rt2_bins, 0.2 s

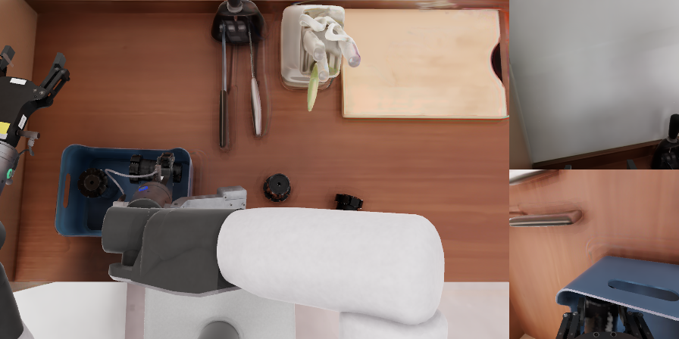R 436 48 83, 43 6 -90, -90 11 -43, 40. L 571 207 288, 96 -16 -23, -17 -99 0, 70. Camera 320 -111 849, 16 0 -99, 0 -100 0

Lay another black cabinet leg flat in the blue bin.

0 128 128 109 128 128 128 255 128 128 128 128 128 128 0
